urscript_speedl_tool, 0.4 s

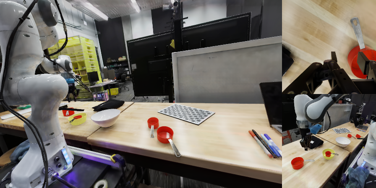R -586 210 960, -4 100 -5, -99 -5 -13, 42. Camera 339, -3 23 97, 99 13 0

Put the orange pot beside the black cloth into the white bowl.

speedl(in_tool([-0.052, 0.029, -0.001, -0.01, -0.06, -0.01]), a=5)
rq_move(134)
